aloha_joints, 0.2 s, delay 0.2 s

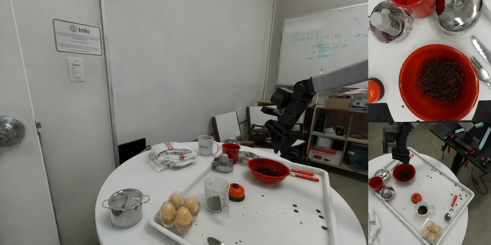R joints -20 134 112 -49 -11 10, 474 -129 144, 36 7 -93, -43 -87 -23, 34. Camera 347 613 424, 61 -75 -25, -77 -64 1
[-0.347, 2.343, 1.951, -0.850, -0.187, 0.178, 0.46]

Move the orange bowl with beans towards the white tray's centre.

[-0.503, 2.457, 2.090, -0.992, -0.292, 0.027, 0.47]
